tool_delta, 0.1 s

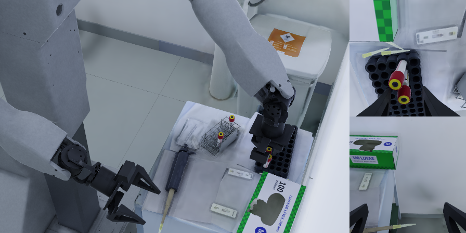R -63 1111 691, 86 38 -33, -36 1 -93, 89. L 251 1156 895, 0 100 5, -90 -2 44, 37. Base. Camera 1248, 0 75 66, 100 0 0

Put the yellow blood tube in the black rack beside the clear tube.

R500500500500500500501 L502502473500500500502 B500500500
